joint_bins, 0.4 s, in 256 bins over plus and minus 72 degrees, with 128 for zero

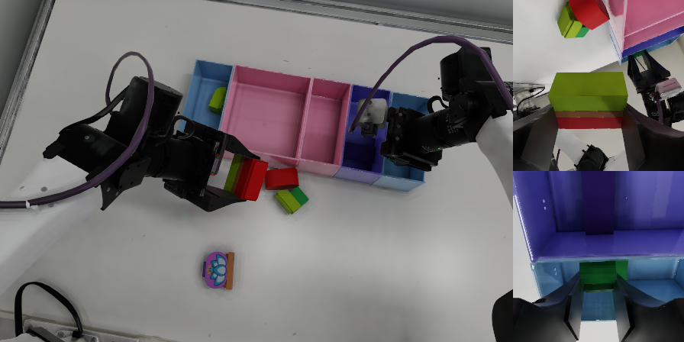R joints 9 128 107 -63 -22 -79, 438 -203 64, 2 39 -92, 100 -3 1, 31. L joints -19 96 67 -35 31 -101, 327 65 154, 18 -62 -76, 92 -16 35, 63. Camera 187 21 746, 25 4 -97, 17 -99 0

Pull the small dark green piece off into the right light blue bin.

128 128 127 128 128 128 126 128 128 128 128 128 128 63
